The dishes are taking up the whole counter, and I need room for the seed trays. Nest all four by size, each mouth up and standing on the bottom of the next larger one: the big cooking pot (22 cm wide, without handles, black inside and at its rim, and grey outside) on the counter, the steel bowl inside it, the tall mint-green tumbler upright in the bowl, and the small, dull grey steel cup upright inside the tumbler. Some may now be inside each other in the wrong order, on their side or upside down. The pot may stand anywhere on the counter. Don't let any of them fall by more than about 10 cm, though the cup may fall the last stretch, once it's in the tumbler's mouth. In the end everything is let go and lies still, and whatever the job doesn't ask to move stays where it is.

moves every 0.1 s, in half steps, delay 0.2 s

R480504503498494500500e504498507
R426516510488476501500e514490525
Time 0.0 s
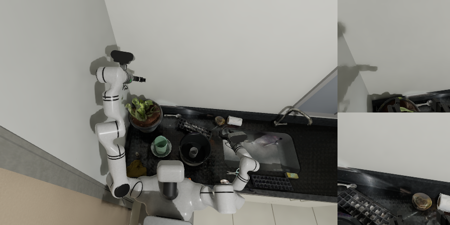C560 R598784375488559580599498516062e590770276 L462694411515578561597498477062e449666323

R364530508477456499500e527480551
R331542491468442493500e533468570
R338554459457436484500e535456584
R374560431452438472500e534444591
R427554419454446464500e527440588
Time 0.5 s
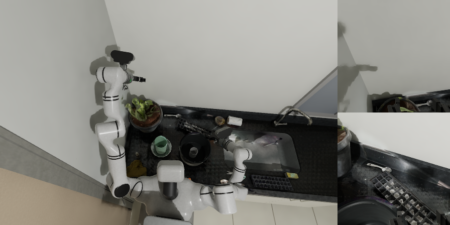C560 R564796370464579549583503556062e594764288 L462694411515578561597498477062e449666323

R477544421459458458500e518440576
R508528440470470462500e511450561
R516512465484482475500e506466535
R511502487493494489500e503486514
R505500497
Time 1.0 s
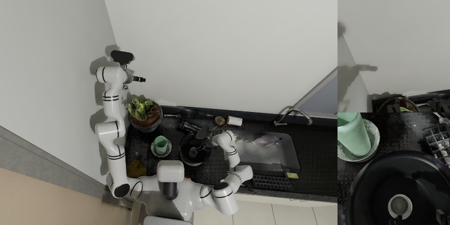C560 R559805355478596516564501576062e599754302 L462694411515578561597498477062e449666323

hold
hold
hold
R490526509500500500464
R479552515500500500464
R473560515500500502475
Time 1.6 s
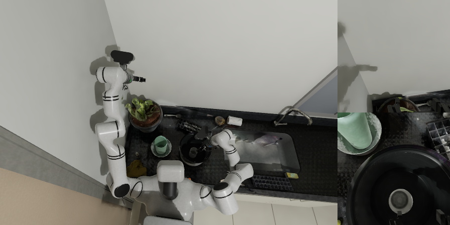C560 R558808356480597516564501577042e598754303 L462694411515578561597498477062e449666323

R482552511500500502494
R489544505
R492536502
R492528502
R495522503
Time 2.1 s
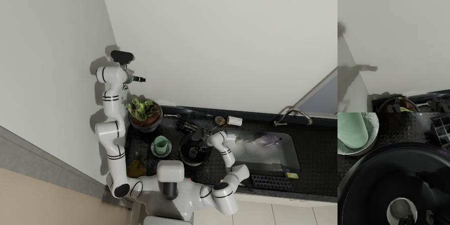C560 R555819358479597516564501577027e595758301 L462694411515578561597498477062e449666323

R496518501
R496518501
R496518501
R496516501
R496516501
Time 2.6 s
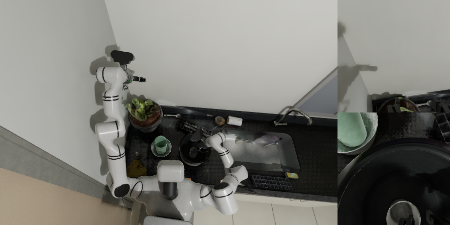C560 R555823358479597516564501577027e594760300 L462694411515578561597498477062e449666323

R496510501
R498504499500500500473
R498502500500500500473
R498502500500500500485
hold
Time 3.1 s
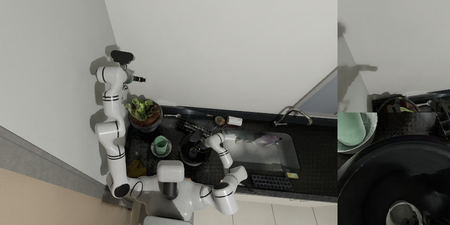C560 R554825359479597516564501577005e593760300 L462694411515578561597498477062e449666323

hold
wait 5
R500458502
R501416504
R499386515
R499382513
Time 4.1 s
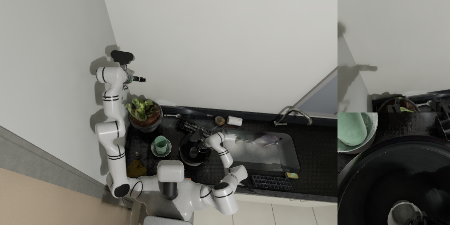C560 R554817358479597515565502576005e594757303 L462694411515578561597498477062e449666323

R497380513
R495380514
R496428509e512446532
R498474507e513472509
R502496501
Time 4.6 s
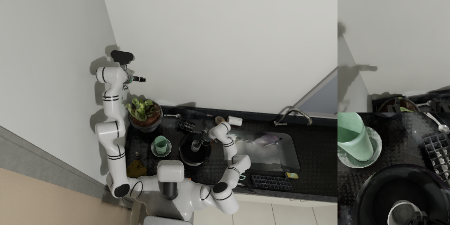C560 R554791360479597515564501577005e595745313 L462694411515578561597498477062e449666323

R499496504
R497498503
R497498503
hold
hold
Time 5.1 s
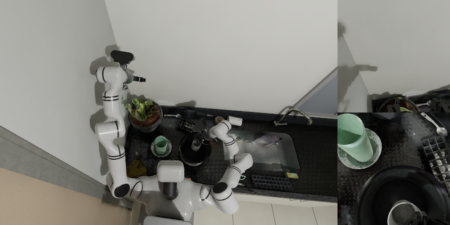C560 R554791361480597516564501577005e595742315 L462694411515578561597498477062e449666323

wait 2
R470490503
R442480506
R430476507
R432478506e472464536
R432478506e473458535
R431470511500498502497
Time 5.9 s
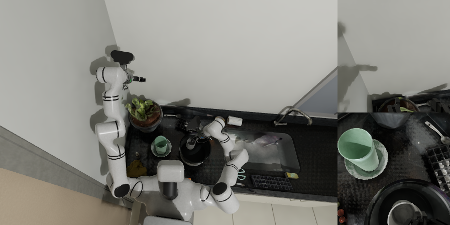C560 R542787362480597515565502576005e589739320 L462694411515578561597498477062e449666323

R453480509
R448484504
R439482504e461466526
R428476507e453458528
R450480508
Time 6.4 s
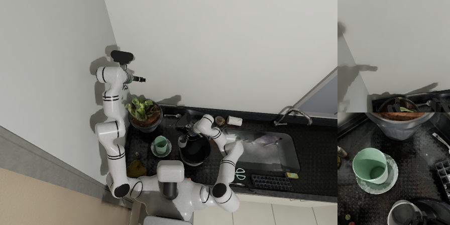C560 R527782363479597515564502576005e581732327 L462694411515578561597498477062e449666323

R448486506
R437488505
R423484506
R448490506
R448498504
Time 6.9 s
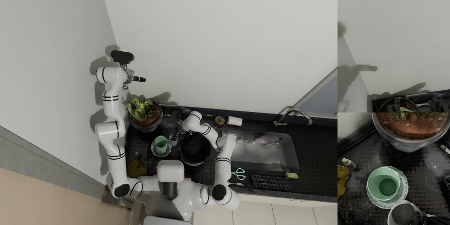C560 R511777365478596515564502577005e568724331 L462694411515578561597498477062e449666323

R438504507
R421502507500500498497
R448502504
R471530501
R488560501
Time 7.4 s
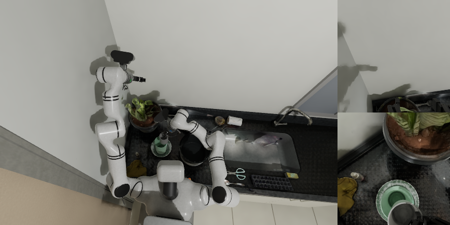C560 R497778367479597515564502577005e558723332 L462694411515578561597498477062e449666323

R489574498
R491550498
R498542499
R500542502
R502542500
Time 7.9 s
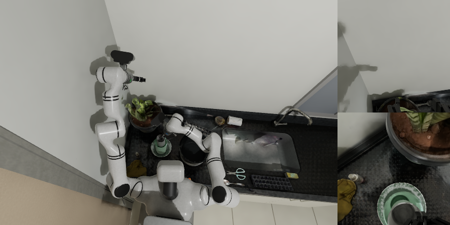C560 R495791367480597515564502577005e556728331 L462694411515578561597498477062e449666323

R500532498
R501526498
R502522500
R500520500
R502518500
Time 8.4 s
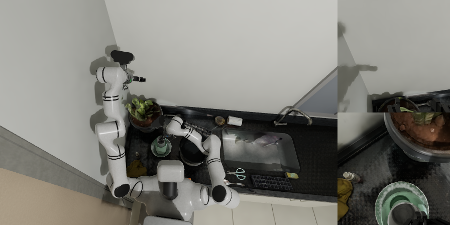C560 R495797367480597515564502577005e556732330 L462694411515578561597498477062e449666323

R502518500
R502518500
R500514500e509498502
R502508500e507494502
hold
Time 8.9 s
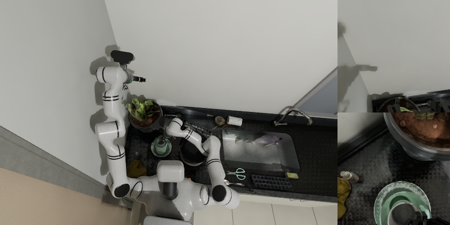C560 R495801367480597515564502577005e557734329 L462694411515578561597498477062e449666323

hold
hold
hold
R500500500500500500514
R500500500500500500508
R500500500500500500505
